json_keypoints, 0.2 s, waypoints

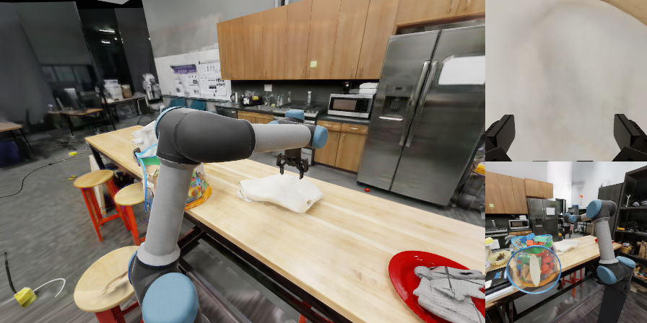R 666 -78 119, -1 0 -100, -9 -100 0, 85. Camera -133 -303 588, 77 47 -43, 50 -87 -6
{"arm": {"points": [667.3, -78.7, 239.2, 671.1, -26.1, 119.3, 661.3, -130.5, 119.0]}}

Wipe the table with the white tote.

{"arm": {"points": [659.5, -6.9, 227.6, 658.2, 45.1, 107.4, 659.9, -59.5, 107.7]}}
